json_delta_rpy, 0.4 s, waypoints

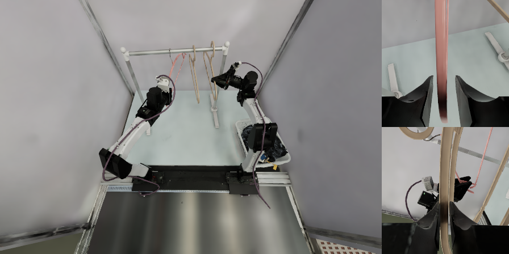R 448 -103 426, 39 91 13, 26 3 -96, 11. L 413 159 340, 95 -19 -25, -21 -98 -4, 32. Camera -168 16 950, 51 1 -86, 1 -100 -1

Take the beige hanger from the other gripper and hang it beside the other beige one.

{"right": {"position": {"x": 3.3, "y": 1.0, "z": -16.2}, "rotation": {"roll": -0.5, "pitch": 1.7, "yaw": 0.0}, "grip": 0.48}, "left": {"position": {"x": 1.5, "y": -0.6, "z": 10.7}, "rotation": {"roll": -0.5, "pitch": -2.1, "yaw": -0.7}, "grip": 0.00}}
